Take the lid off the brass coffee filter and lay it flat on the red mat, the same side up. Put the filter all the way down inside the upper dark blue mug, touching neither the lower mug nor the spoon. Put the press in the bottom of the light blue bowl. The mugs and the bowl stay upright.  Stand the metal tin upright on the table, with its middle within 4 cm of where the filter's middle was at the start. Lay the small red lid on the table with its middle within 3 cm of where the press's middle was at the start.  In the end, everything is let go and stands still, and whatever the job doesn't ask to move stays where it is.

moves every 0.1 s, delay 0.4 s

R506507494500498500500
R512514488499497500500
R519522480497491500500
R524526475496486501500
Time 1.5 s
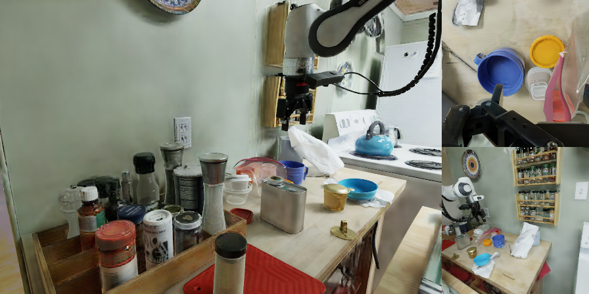C512 R561528438506598517419515443088e648419362

R527527472495482502500
R529526471495481503500
R530525471495480503500
R530524471495479503500
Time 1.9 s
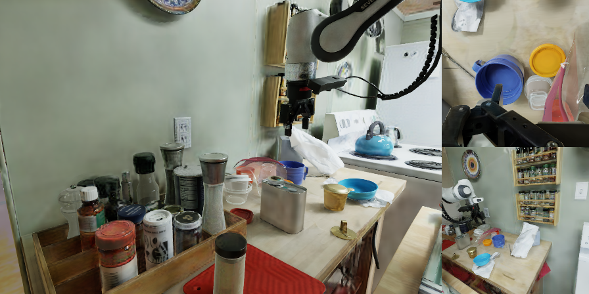C512 R564533435508599515422516439088e648419362

R529525471494479504500
R528526471494479504500
R527526472494480504500
R525525475495481503500
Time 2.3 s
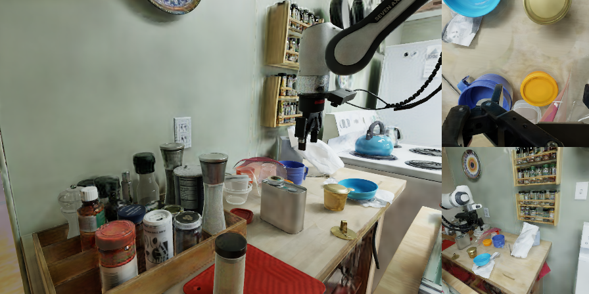C512 R572543426506599510437511423088e653419359

R518518481496485503500
R514515484497488504500
R511512487498491504500
R509511488498492504500
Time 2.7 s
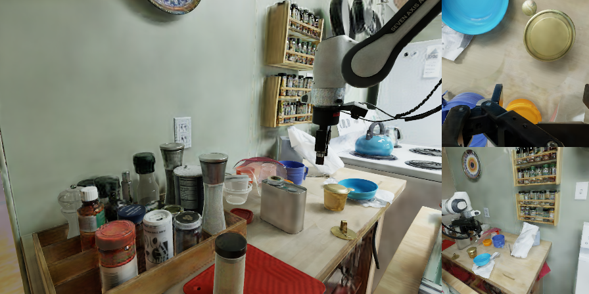C512 R580553418504600504454505411088e656419358

R508510490498494503500
R506507492499495503500
R504506494499496503500
R503506496500498503500
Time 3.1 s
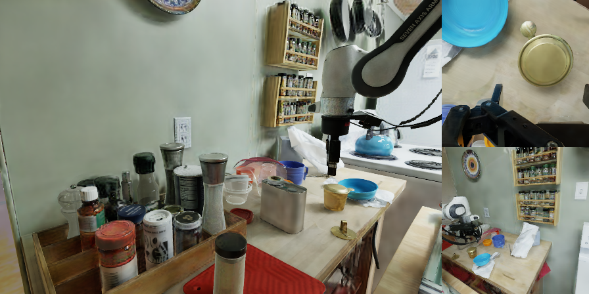C512 R584558414503600501463502407088e657419359

R502507496500498503500
R501508497499499503500
R501508497499499503500
R500506498
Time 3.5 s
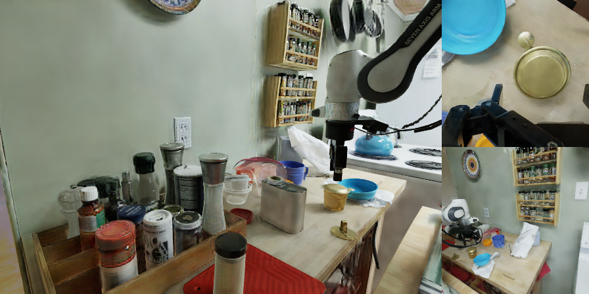C512 R586561412503600500467501406088e658419359

R499504499
R498502499
R498501500
hold
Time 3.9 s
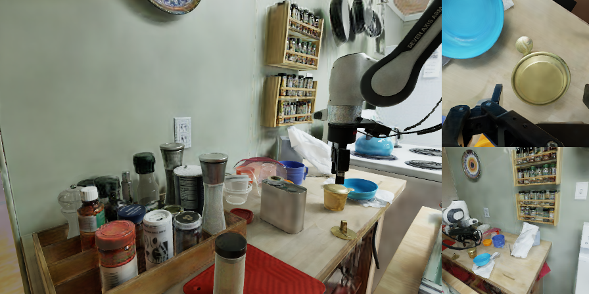C512 R587563411502600500467501405088e657419360

hold
hold
hold
hold
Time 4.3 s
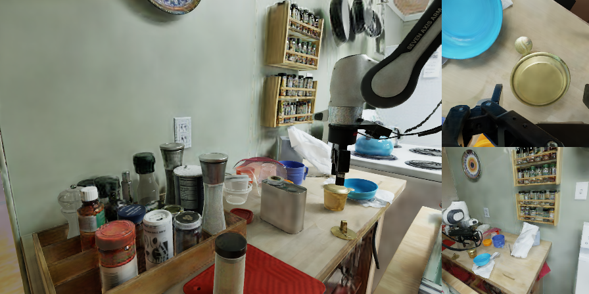C512 R587563411501600500468500405088e657419360

hold
R499507500
R498514500
R499518500
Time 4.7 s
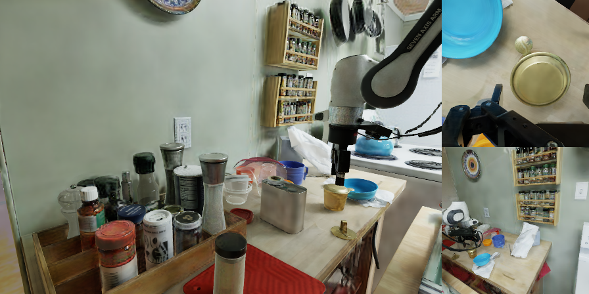C512 R587563411500600500468500405088e657419360

R499519500
R499516500
R499513500
R499508500
R499505501
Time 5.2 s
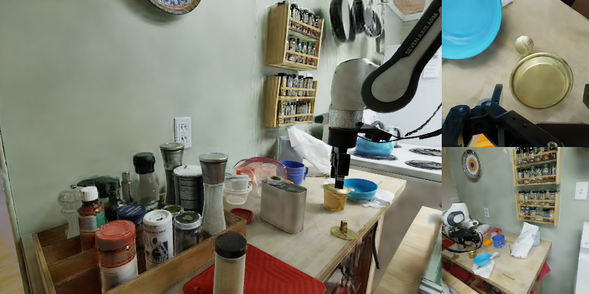C512 R587566411499600500468500405088e654419362

R498502501500500499460
R498501501500500499460
R498500501500500500460
R498500501500500500460
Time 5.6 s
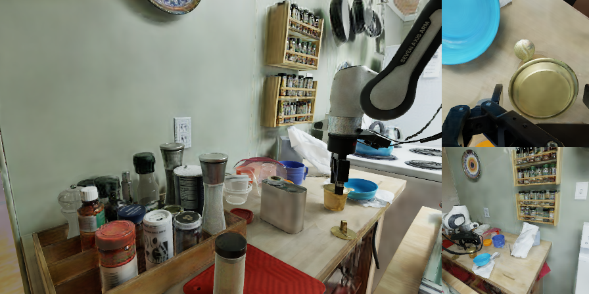C512 R587570411500600500468500405088e650419366

R498500501500500500460
R498500501500500500460
R498500501
hold
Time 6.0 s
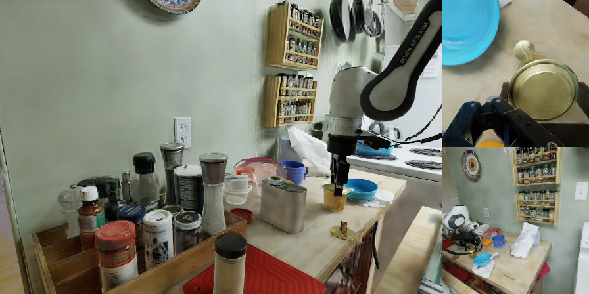C512 R587571411500600500468500405074e650419366

hold
hold
R499489499
R499478497
R495471486
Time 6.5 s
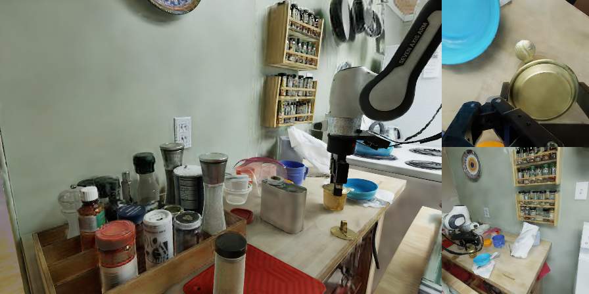C512 R587571411500600500468500405074e649419366

R491465474500499499490
R488469461
R486475454501499500490
R487484452501498500490
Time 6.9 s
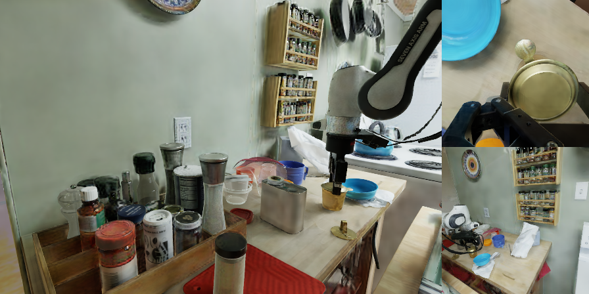C512 R586569411500600499468499405074e650419365

R489490452
R491495452501498499490
R491498453
R489499454501498498490
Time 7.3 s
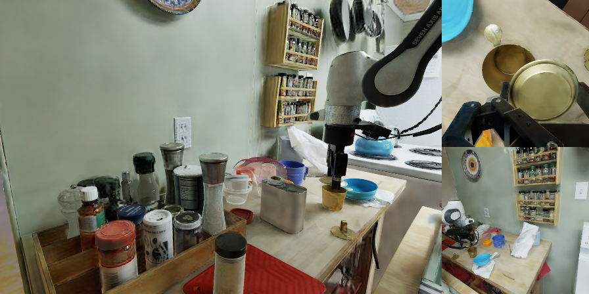C512 R580562402499600499471499404074e657419360

R487500456
R482500458500498499490
R479501459
R475503460500498499490
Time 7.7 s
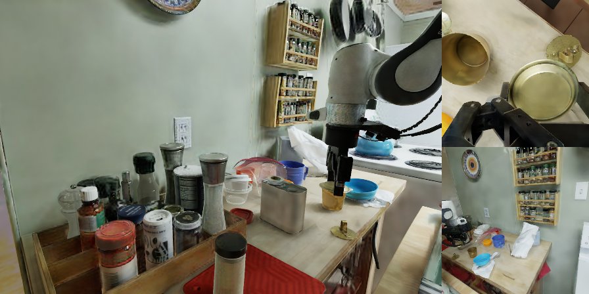C512 R574561388499600500476499403074e658419358

R472504461
R469505462500498499490
R466505464
R464506467500498498490
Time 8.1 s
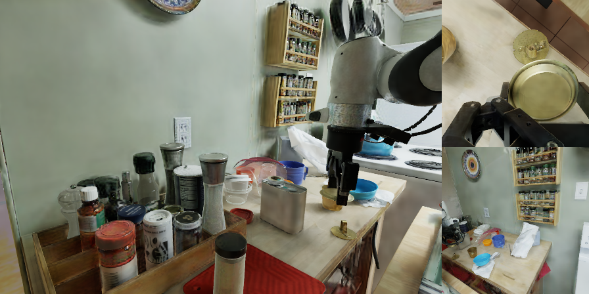C512 R568561375499600500480500402074e656419357

R463506469501498498490
R461506472501497498490
R460506473501497499490
R459507475501497499490
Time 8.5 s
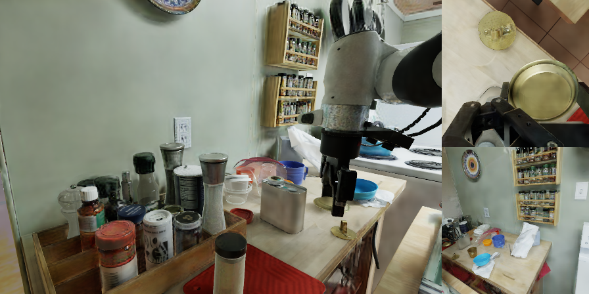C512 R558562362499600499483499401074e647420359

R458507477501497498490
R458509477502498498490
R458510477502498498490
R460514478502498498490
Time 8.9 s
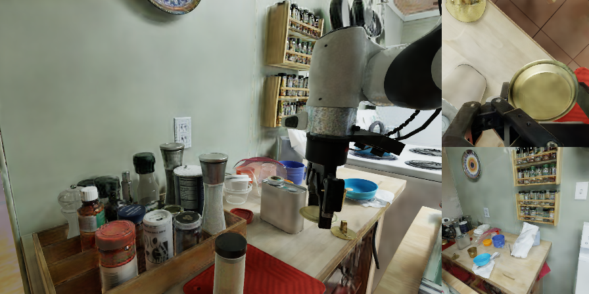C512 R546563353499600499488498401074e635421362

R464516480502498497490
R474514487502499497490
R480516492502500497490
R485516496503500498490
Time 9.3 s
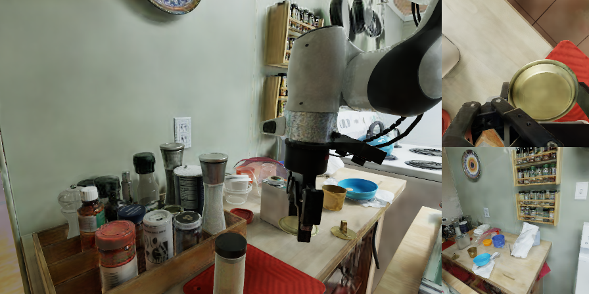C512 R534565345498600498492498400074e623425365

R488515499504500498490
R490513500504500499490
R491509501504501499490
R493507503504501500490
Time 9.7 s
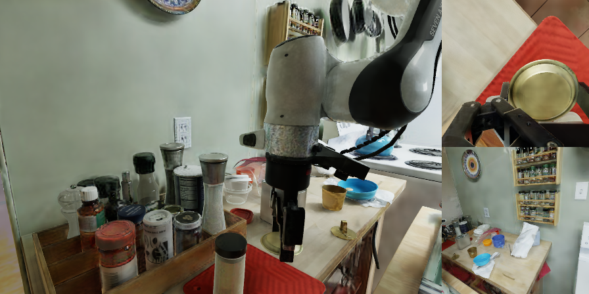C512 R527570341499600497494496400074e614429367

R495506505504501500490
R497507506504501500490
R497507506504501500490
R497507505503501501490
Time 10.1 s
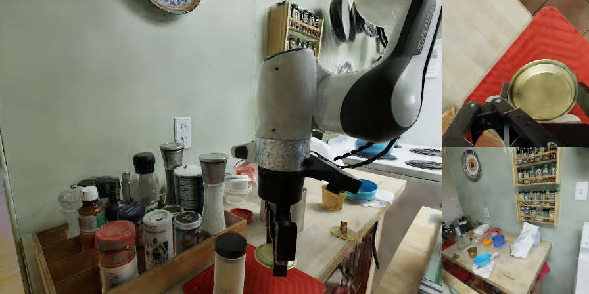C512 R524574339500600497494497400074e608432368

R497504505503501501490
R497501505503501501490
R497499505503501501490
R497498506504501501490
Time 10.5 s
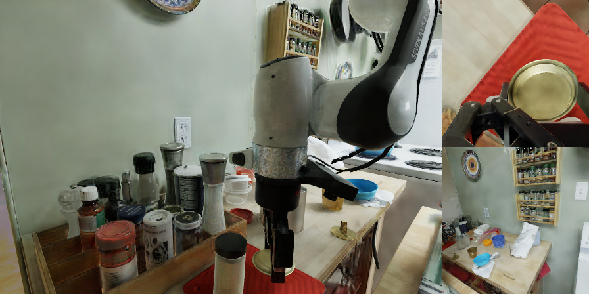C512 R524577338501600497494497400074e606434369

R498497506504500501490
R498497506504500501490
R499497505503501501490
R500498504
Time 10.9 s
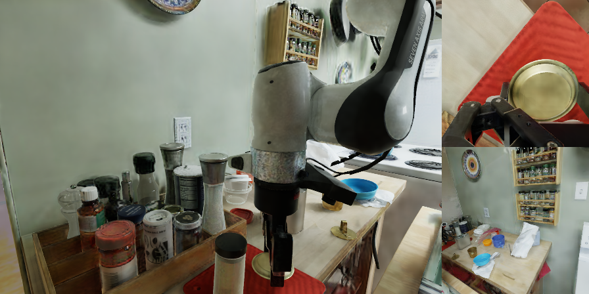C512 R523578338501600497494497400074e605435369

R501498503
R502498502
R502497501
R502497501
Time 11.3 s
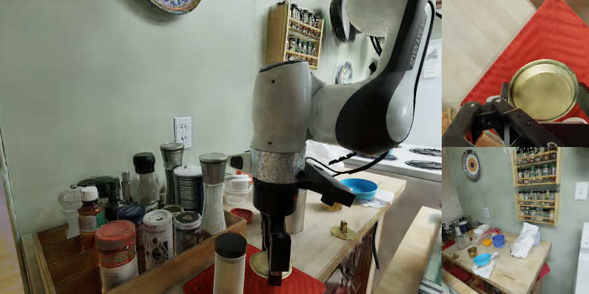C512 R523578339500600499494499400074e604435369

R502497501
R502498501
R502498501
R503499501
R503500501
R503500500
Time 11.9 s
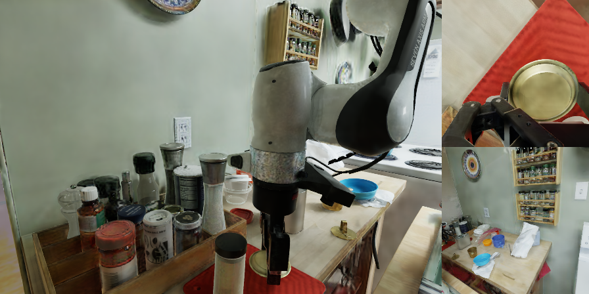C512 R522578339500600500493500400074e605435368

R502500500
hold
hold
hold
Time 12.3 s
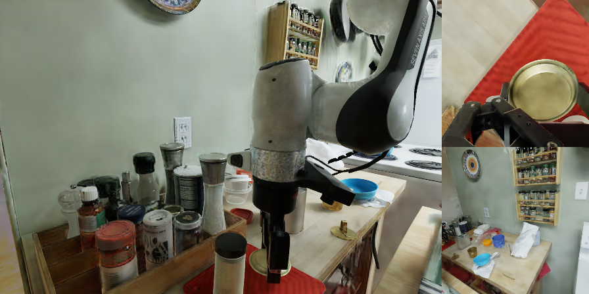C512 R522578340500600500493500400074e605434368

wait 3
R495506499
R490511499
R489515499
R488519498
R488520497
R488519496
R487516496
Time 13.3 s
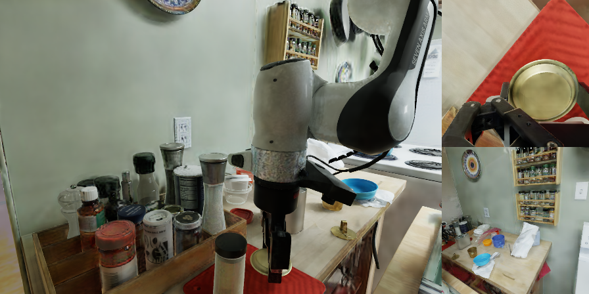C512 R523578340500600501493501400074e605435368

R487513496
R487511496498499502514
R488509496498499502514
R488509496498499502514
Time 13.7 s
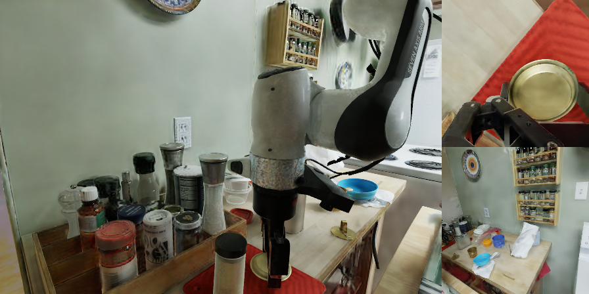C512 R523581341502600501493502400074e603436368

R489509496498499501508
R489509496
R490508497
R493506498
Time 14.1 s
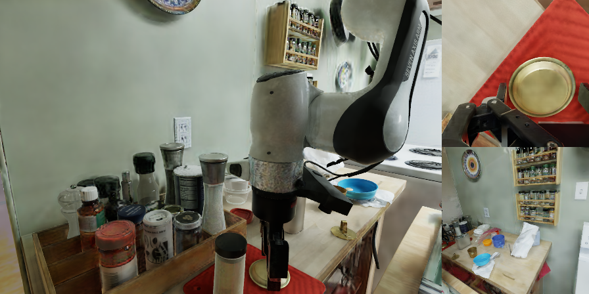C512 R523582341502600501493501400084e602437368

R496504499
R498501500
hold
R501497501
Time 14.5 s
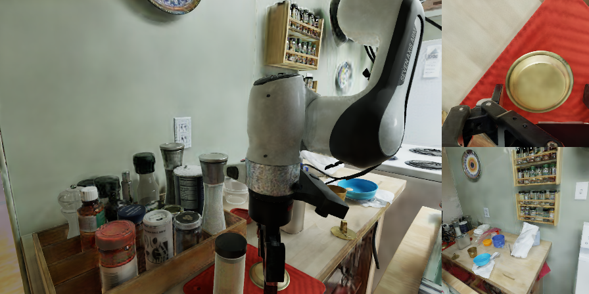C512 R521583340501600500493500400088e600438369

R504488503
R508479506
R511459509
R516442510
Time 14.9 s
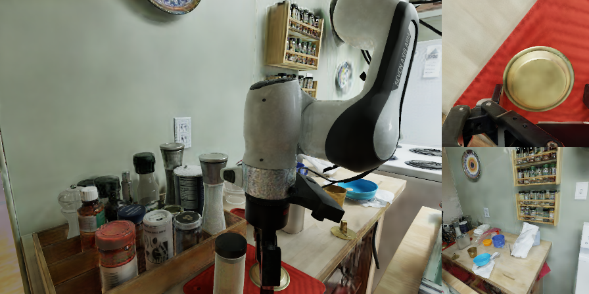C512 R519584339501600499493499400088e599439369

R521428509
R524420508
R532428514
R539439520
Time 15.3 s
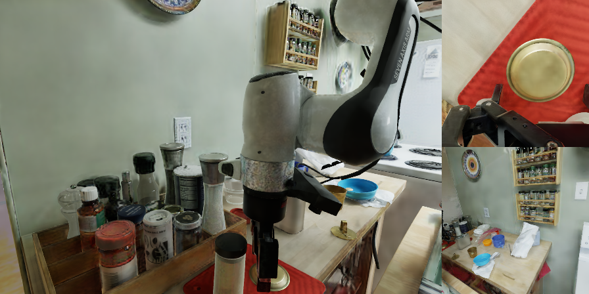C512 R518580341499600499494499400088e602437369

R546458528
R550473533
R553484535
R553491536
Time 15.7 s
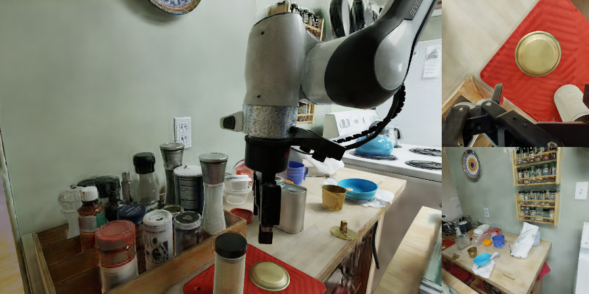C512 R519560343499600499494499400088e615428367

R553495536
R551496536
R549498536
R547499536
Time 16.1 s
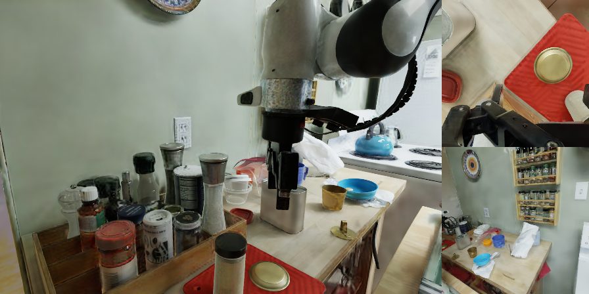C512 R528551353499600500495500400088e628423364

R546501535
R545502535
R544502534
R544502534
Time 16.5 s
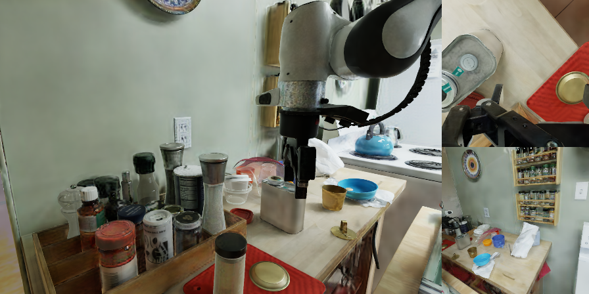C512 R540551364502600500495500400088e638420362

R543502534
R543502534
R543502533
R542503533500502502500
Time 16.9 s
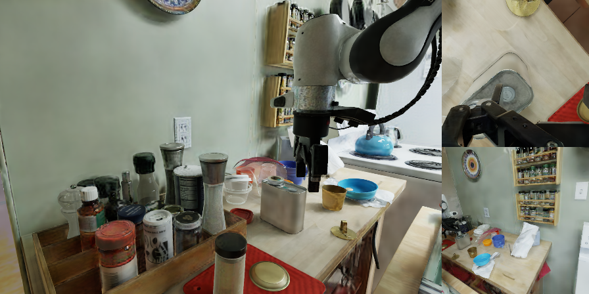C512 R552553376502600500495500400088e646419360

R542503532500502503500
R541504533
R541505533
R541506534
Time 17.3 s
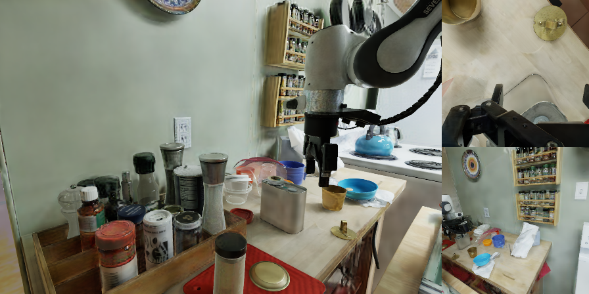C512 R561554386502600500495500400088e652419359

R540508533
R538510531
R531508524
R526510519
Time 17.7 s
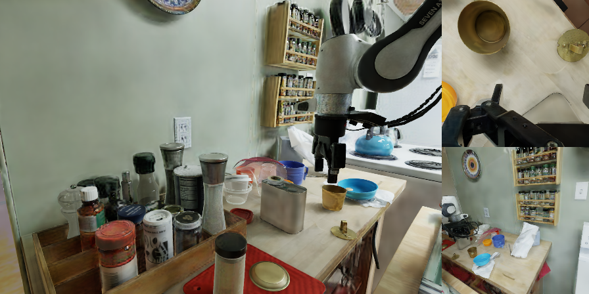C512 R572556397501600500494500400088e657419358

R522510515
R520511513
R518511512
R516510510
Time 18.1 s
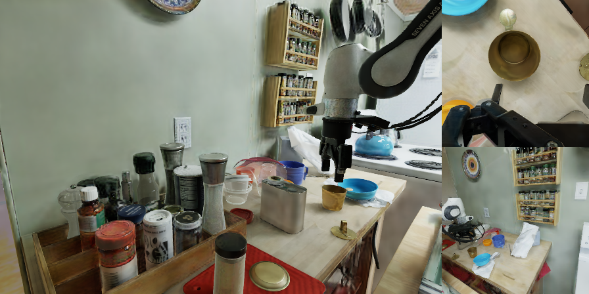C512 R580559405500600499493499400088e659419358

R513511508
R511511506
R509512505
R509513504
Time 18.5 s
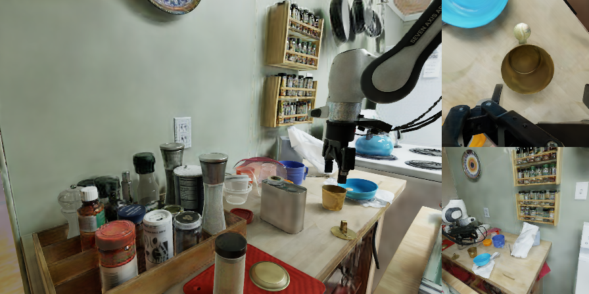C512 R584561409500600500494500400088e658419359

R509513504
R509510504
R508508503
R508505503
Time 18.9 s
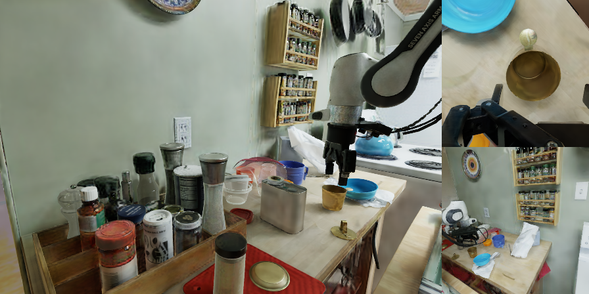C512 R585563410500600500494500400088e657419360

R507504503
R507503503
R507503503
R506502502
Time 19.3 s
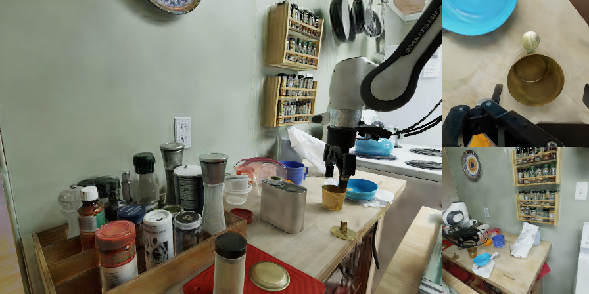C512 R585565410500600500494500400088e655419361

R505502501
R503501500
hold
hold
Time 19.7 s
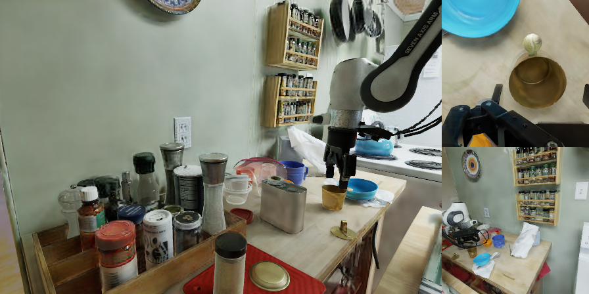C512 R586566411500600500494500400088e655419361

hold
hold
R497504501
R494510503
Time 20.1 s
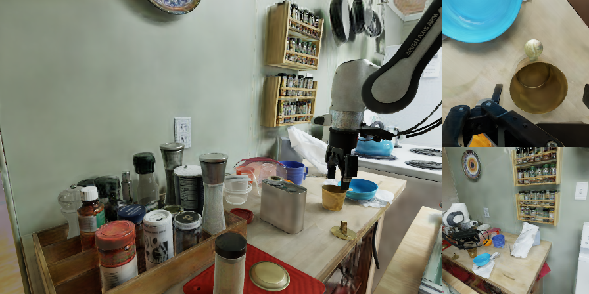C512 R587566411500600500493500400088e654419362

R494514502
R495516502
R496515501
R496513501
R496509501
R496506502
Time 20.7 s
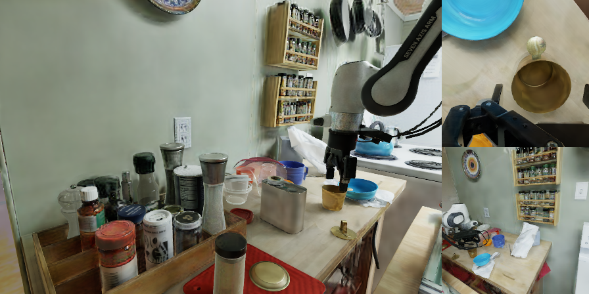C512 R586568411499600501494501400088e653419363

R496503502499500499460
R496502502499500499460
R495501502499500499460
R496501502499501499460
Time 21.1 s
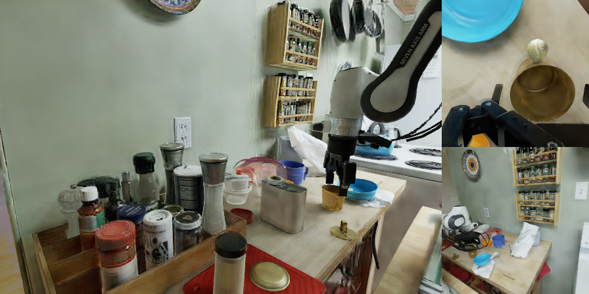C512 R587571411499600501494501400088e649419366

R496501501499501499460
R498501501499501499460
R499501500499500499460
R501501499
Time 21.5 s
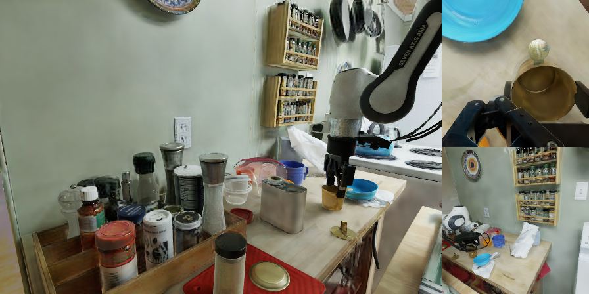C512 R586571411499600500494500400069e648419367

R502501498
R502501498
R502501498
R501491499
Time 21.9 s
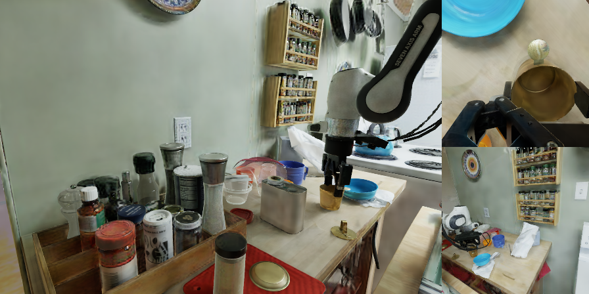C512 R585571412499600500494500400069e647419367

R501481501
R498471510
R493461520
R490457530
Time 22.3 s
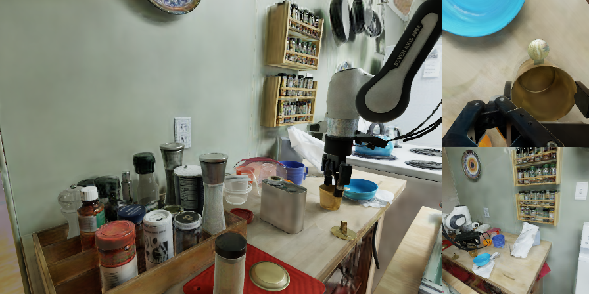C512 R585571412500600500494500400069e647419367

R489458535502500502490
R489462538502500502490
R488466538
R487470539
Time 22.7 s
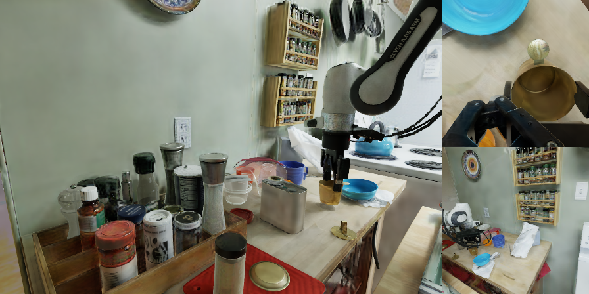C512 R585567414502600498493498400069e649419366

R486472539
R485475541
R484477542
R484479543
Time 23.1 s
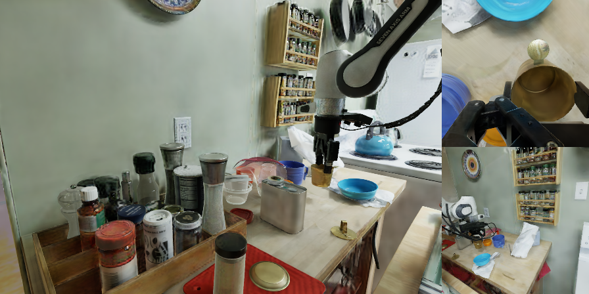C512 R582557425501600499492499400069e651419365

R483480543
R482482543
R481483544
R481486544
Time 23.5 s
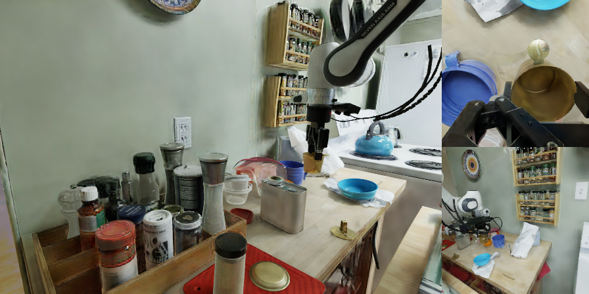C512 R578550437500600499492499400069e650419368

R482489541
R484492532
R486498526
R487502520
